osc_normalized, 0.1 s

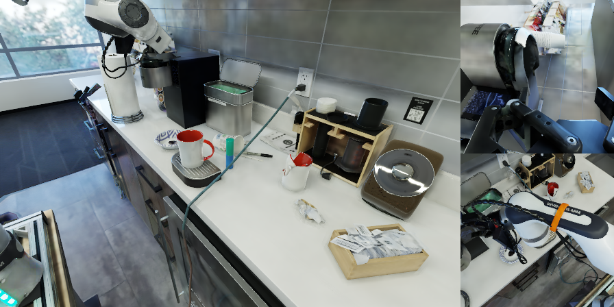R 622 380 420, 45 86 -25, 12 22 97, 87. Camera 241 -588 511, 53 66 -54, 78 -62 1

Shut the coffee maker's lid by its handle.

done
